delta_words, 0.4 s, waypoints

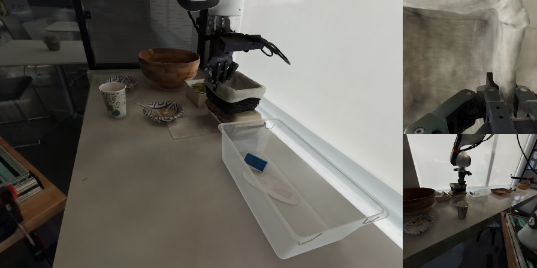R 73 252 629, 3 100 2, -88 4 -47, 13. Camera 396, 4 57 82, 100 -8 0

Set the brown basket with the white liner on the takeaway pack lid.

R right 11 down 13 away 2 tipright 2 close 13
